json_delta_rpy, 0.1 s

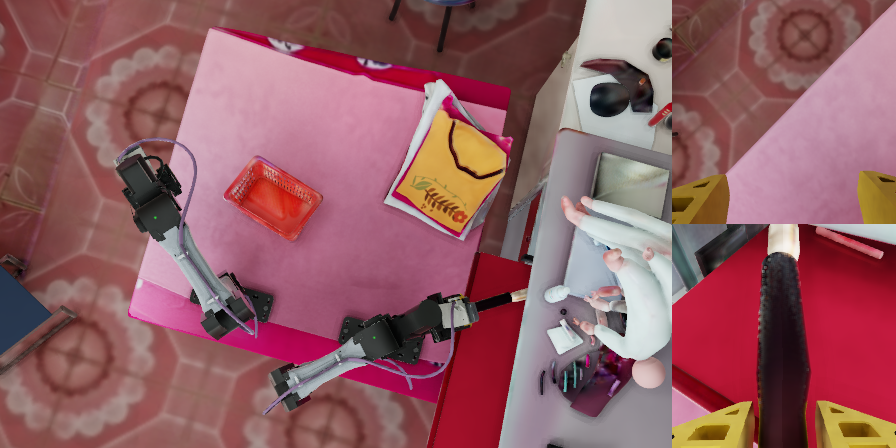R 106 -348 187, 46 -76 -46, -86 -51 -1, 23. L 179 391 287, 36 40 -84, 75 -66 0, 54. Camera -100 -104 1957, 18 5 -98, 27 -96 0

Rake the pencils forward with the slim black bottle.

{"right": {"position": {"x": -1.5, "y": -6.5, "z": 3.6}, "rotation": {"roll": -1.6, "pitch": -0.9, "yaw": -1.8}, "grip": 0.00}, "left": {"grip": 0.59}}
